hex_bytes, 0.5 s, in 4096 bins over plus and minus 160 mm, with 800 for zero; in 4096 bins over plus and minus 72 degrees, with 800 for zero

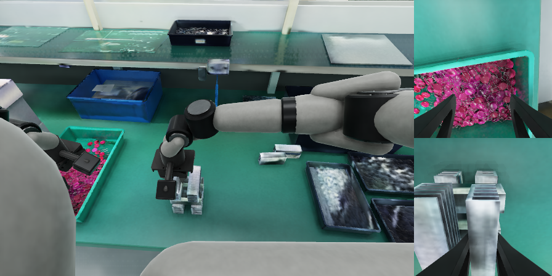R -84 494 321, 1 100 0, -100 1 6, 24. L -363 467 310, -1 100 -1, -26 -1 -97, 56. Base. Camera 614, 0 72 70, 100 0 0

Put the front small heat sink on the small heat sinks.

802807806800801801E2C8008008008008008005F6800800800
